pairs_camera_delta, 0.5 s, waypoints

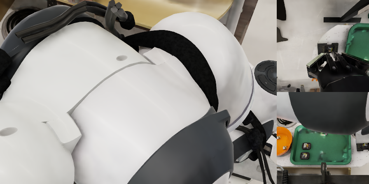R 208 141 975, 0 48 88, -95 -27 14, 18. Camera 954, 0 -48 -88

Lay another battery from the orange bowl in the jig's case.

position x=-3 y=+6 z=+1 grip=+36
